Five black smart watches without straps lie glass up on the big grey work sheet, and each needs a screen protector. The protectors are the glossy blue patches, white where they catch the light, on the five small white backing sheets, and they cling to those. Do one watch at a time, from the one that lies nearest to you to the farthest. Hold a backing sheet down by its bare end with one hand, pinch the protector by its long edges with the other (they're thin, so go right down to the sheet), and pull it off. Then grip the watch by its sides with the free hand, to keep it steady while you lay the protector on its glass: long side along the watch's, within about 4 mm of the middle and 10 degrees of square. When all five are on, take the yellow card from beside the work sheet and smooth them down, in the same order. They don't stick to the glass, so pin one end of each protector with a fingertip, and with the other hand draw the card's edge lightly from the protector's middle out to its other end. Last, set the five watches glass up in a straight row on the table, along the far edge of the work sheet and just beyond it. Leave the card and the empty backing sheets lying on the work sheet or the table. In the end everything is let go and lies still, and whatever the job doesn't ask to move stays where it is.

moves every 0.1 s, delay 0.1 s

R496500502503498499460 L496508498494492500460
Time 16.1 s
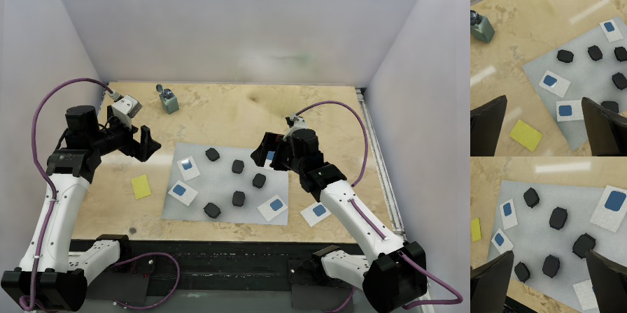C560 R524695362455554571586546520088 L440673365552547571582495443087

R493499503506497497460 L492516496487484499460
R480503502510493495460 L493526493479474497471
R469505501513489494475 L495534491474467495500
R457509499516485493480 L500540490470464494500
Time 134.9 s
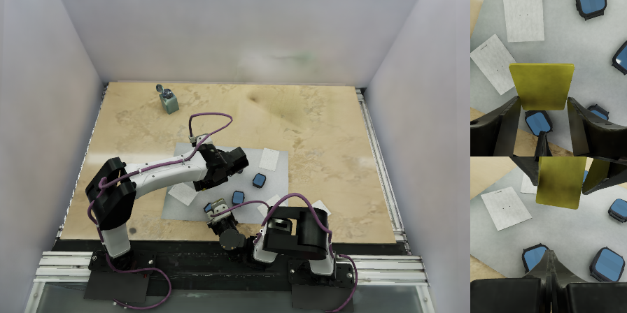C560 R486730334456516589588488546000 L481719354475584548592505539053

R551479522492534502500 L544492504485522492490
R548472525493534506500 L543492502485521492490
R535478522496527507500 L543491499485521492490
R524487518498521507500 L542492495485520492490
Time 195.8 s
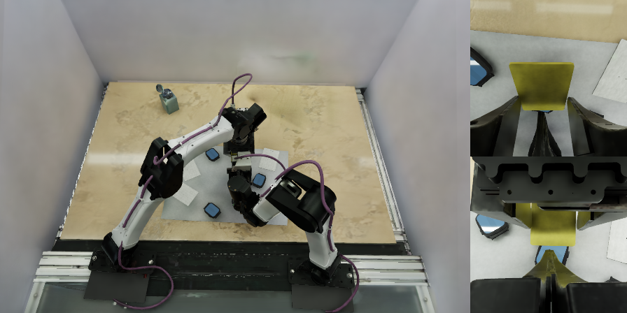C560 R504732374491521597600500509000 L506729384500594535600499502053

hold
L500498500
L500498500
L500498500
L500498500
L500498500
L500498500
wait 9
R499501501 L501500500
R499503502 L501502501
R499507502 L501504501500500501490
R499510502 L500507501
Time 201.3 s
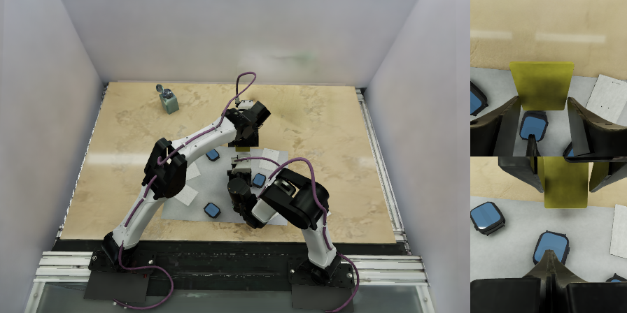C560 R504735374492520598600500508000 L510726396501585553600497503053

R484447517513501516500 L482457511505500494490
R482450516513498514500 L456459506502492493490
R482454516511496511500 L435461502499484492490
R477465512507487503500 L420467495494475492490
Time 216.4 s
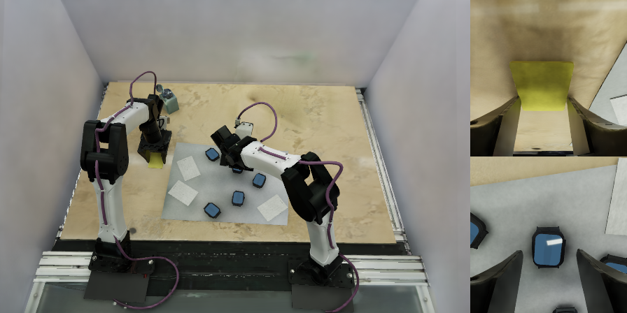C560 R505734377510582556599500483066 L429741383499600495600501494053

L502499498
L501499499
L501499499
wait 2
R500503502
R498506503501501501500
R499510502
R500513501
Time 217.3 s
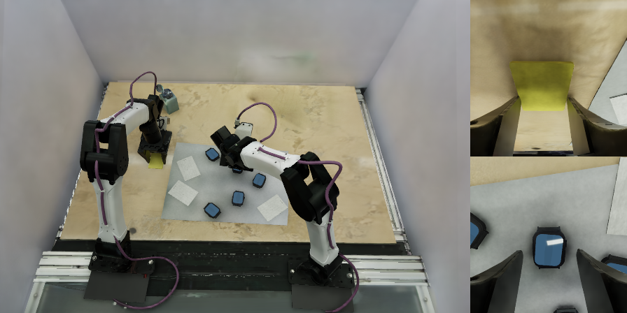C560 R505735377510582556598500483066 L429741382499600495600501494053

R500511500
R499507502500501501500
R498503503
R498501503
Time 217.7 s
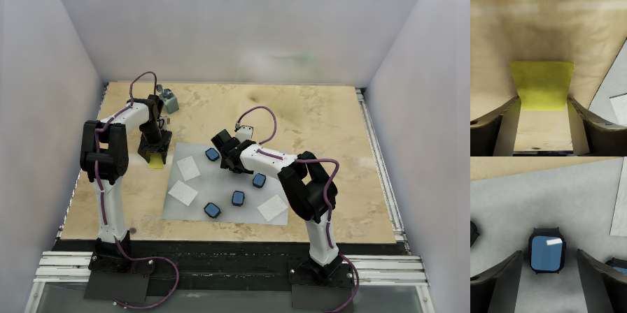C560 R505739376511582556598499482066 L429741382499600495600501494053

R498500503
R498499503
R498499503
R498499503
R499499502
R499499502
R499498502
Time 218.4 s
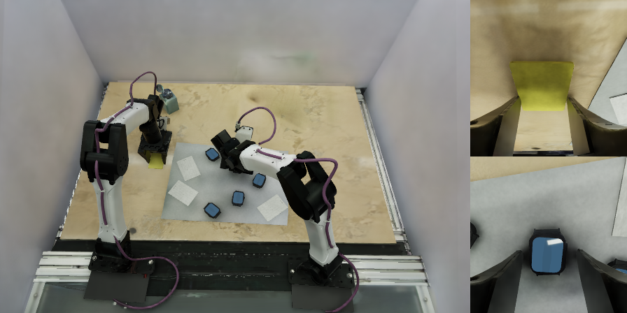C560 R505739377511582556598500482066 L429741382499600495600501494053

R499498502
R499498502
R499498501
R498498501
R498498501
R499498501
R499498501
R499498501
R498498501
R498498501
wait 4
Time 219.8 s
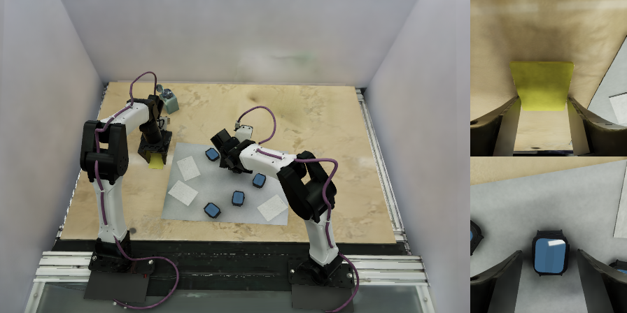C560 R505739377510582556598501481066 L429741382499600494600500494053

R501501499499499499482 L500499501500500501517
R501501499499499499482 L500498501500500501517
R501501499499499499484 L500494504502500501516
R500501498 L500489509504500500500
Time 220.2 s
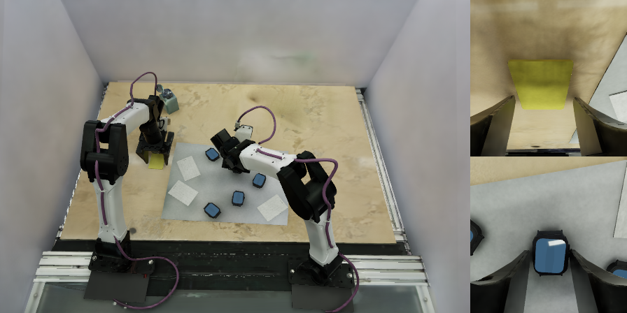C560 R505739377510582557598501481048 L430740381499600493600500494068

R501501498499499499495 L496479503501500501500
R501501498 L492468496498501501500
R501501499 L488456504503501500500
L485449513509502500500
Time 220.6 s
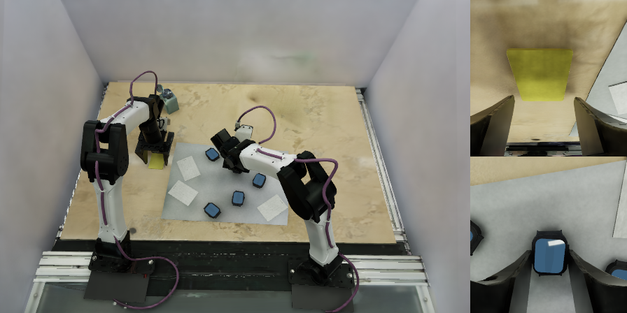C560 R505739377510582556598500481043 L430737379499599490600501494069

R500501499500500500492 L489459515515501499500
R501500499500500500492 L493473514518501498500
R498494502501500501494 L506485499519500498500
R496488504502500502495 L517494488520499497500
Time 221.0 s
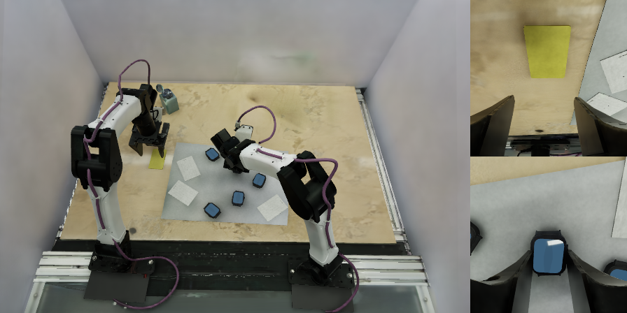C560 R505739377511582556598500481041 L428726381500600500600500493069

R501481498499500500500 L532495482521498498500
R507476491496500497500 L546491484524497498500
R505462496497497499506 L558489488526497498500
R502449503500495501500 L563491487526495497500
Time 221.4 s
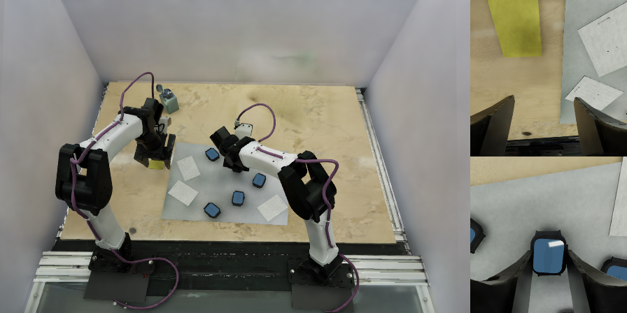C560 R505736377512583554598498482041 L438724368503599513600498490069

R501453522503491504500 L571492487526493497500
R502462536504488505500 L578492486526492497500
R517476556503487504500 L592491487525493497500
R528487569501487503500 L602490487525494496500
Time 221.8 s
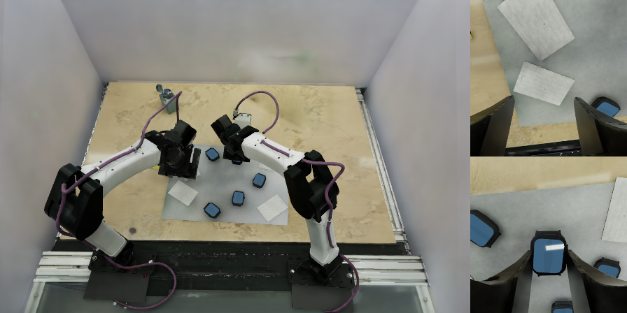C560 R505727383506584555599500489041 L462722356506595531599498484069

R530496573501489501500 L601492489522495496500
R528503569501490500500 L600492493520495496500
R516508551503493501500 L584497504518494493500
R506508537505495502500 L569502510516493492500
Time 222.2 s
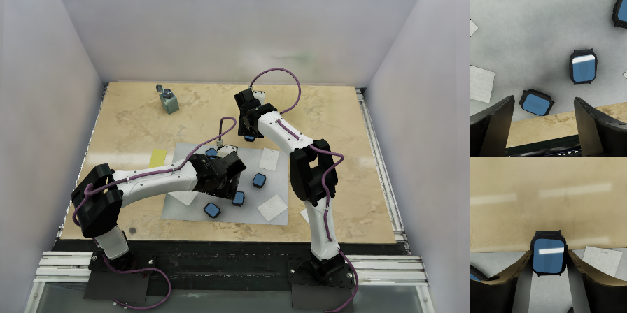C560 R517726406502583556600502493041 L494722344511590543597500476069

R497515516504497501500 L538515514513493495500
R492520507504499500500 L520524516510493498500
R493519504504500500500 L510523516509493499500
R494521500502500499500 L505522513508494500500
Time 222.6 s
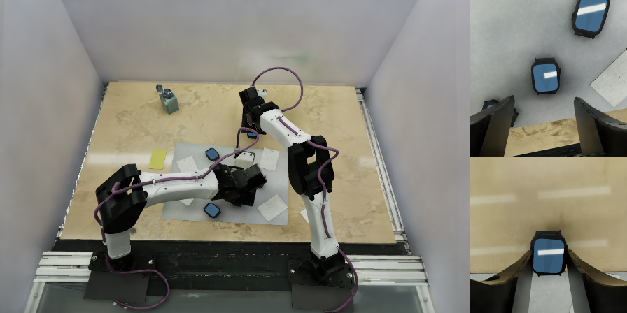C560 R518732411501583556600502495041 L505726343512587549598499479069

R496518499 L502520511507496501500
R497514501 L502517510507496501500
R499509502503502499500 L502513511506497500500
R499505503503502500500 L502511511506497500500
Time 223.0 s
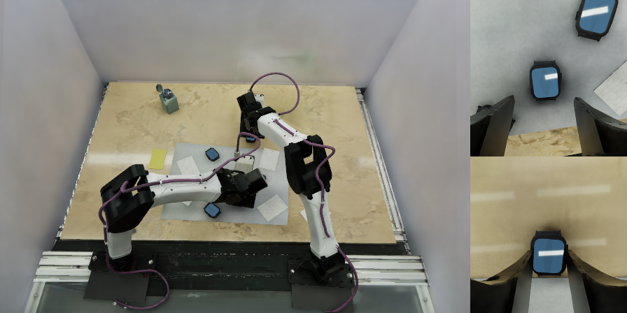C560 R517737409501584554600501496041 L505730343510586550598500480069

R499504502503502500500 L502510511506497500500
R499504502503502499500 L502509511506497500500
R499504502503502499500 L502508511506497501500
R499504501503502499500 L501508511506497501500
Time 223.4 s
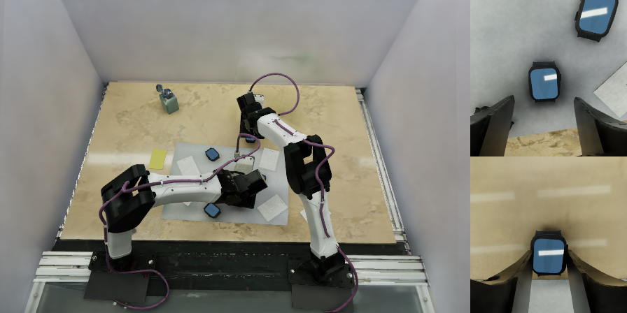C560 R517737410502584555600501496041 L505731343511586550598499481069

R500504501503502500500 L501508511505497501500
R500503502503502500500 L501507510505497501500
R500502501 L501506509505497501500
R499497503 L500503507504498500500
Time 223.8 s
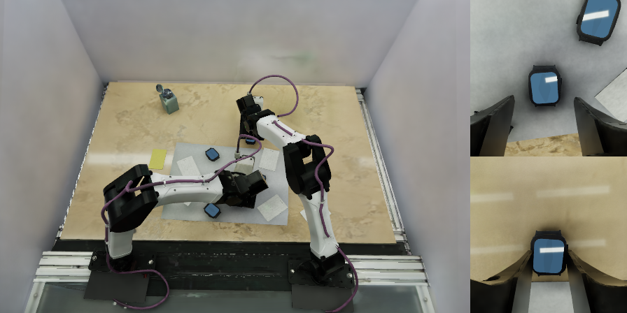C560 R517739409502583555600500495041 L506733345509585552598501482069

R500497502 L500500505
R500497502 L500499502
R500497502
R500497502
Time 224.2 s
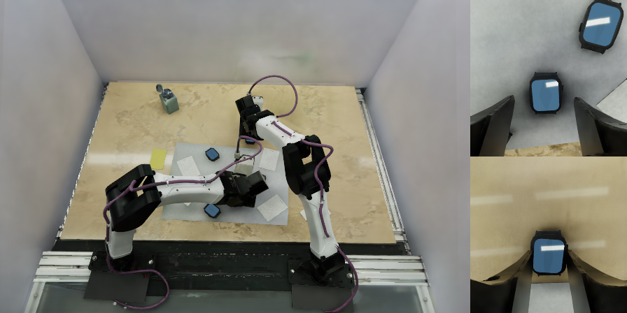C560 R517739409503583556600500495041 L506733346508583555599501483069

R500497502
R500497502
R500498502 L502502500500500499500
R500498502 L504505501500500498500
R500499502 L503509501
R500499502 L501513501
R500500502 L500513500
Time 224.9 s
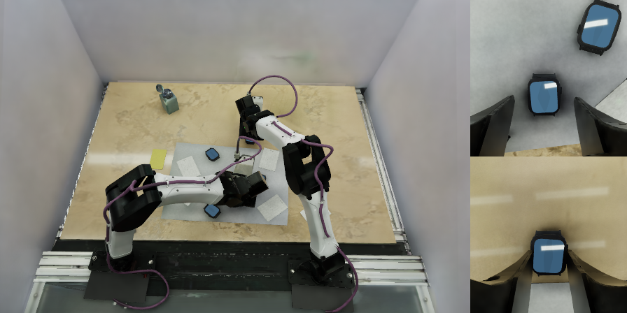C560 R517739409503583556600500495041 L506734346509583556599500483069

L500511500
R500500502 L501508500499500501500
R500500502 L501506501
R500500502 L501505501
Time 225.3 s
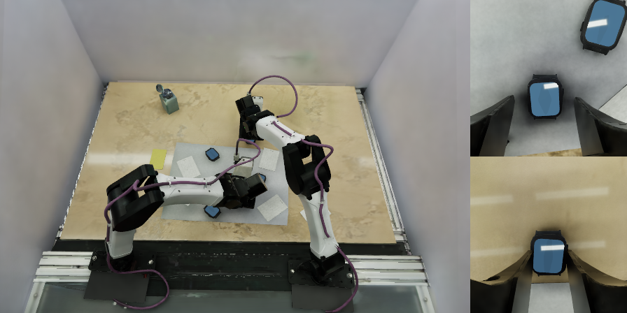C560 R517739409503583556600500495041 L506736346509583556599500483069

R500500502 L501503501
R500500502 L502502501
R500500502 L502501501
R500500502 L502501501
